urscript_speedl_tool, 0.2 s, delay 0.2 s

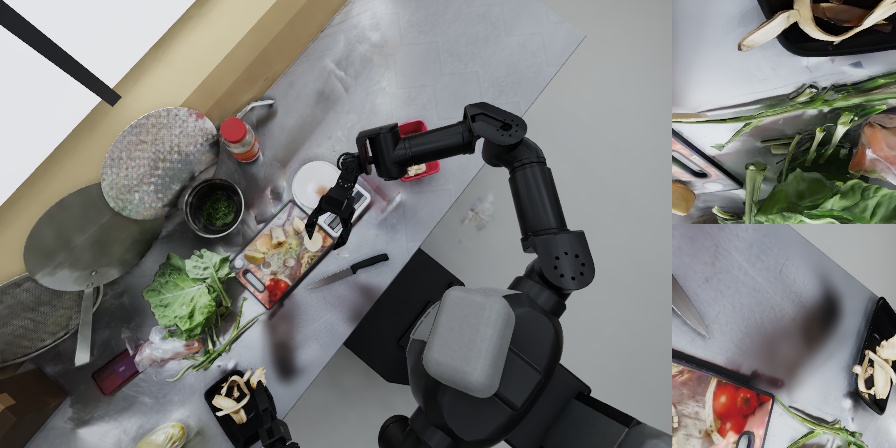R -40 1036 76, -34 57 -75, -91 0 41, 66. L -213 1078 -319, -41 56 73, -23 -83 51, 5. Camera 1191, 0 99 13, 100 0 0

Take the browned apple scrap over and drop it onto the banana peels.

speedl(in_tool([0.000, 0.000, 0.000, 0.00, 0.00, 0.00]), a=5) # right
rq_move(71) # right
speedl(in_tool([0.099, -0.061, -0.034, 0.02, 0.22, -0.18]), a=5) # left
rq_move(250) # left
